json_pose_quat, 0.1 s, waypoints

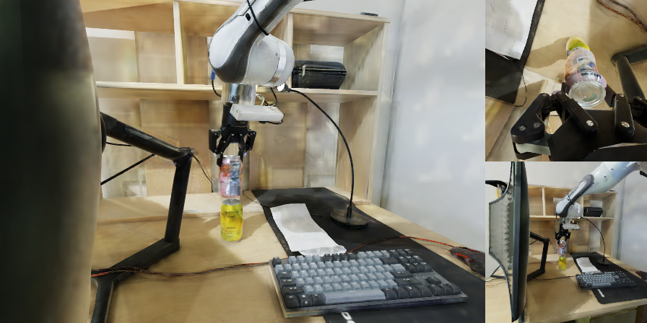R 717 317 238, 23 10 -97, -40 92 0, 65. Camera 129 380 339, 97 -17 -16, -17 -99 0
{"arm": {"position": [0.717, 0.317, 0.238], "rotation": [0.124, -0.203, 0.971, 0.027], "gripper": 0.065}}

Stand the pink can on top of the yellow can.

{"arm": {"position": [0.714, 0.316, 0.227], "rotation": [0.128, -0.203, 0.970, 0.026]}}
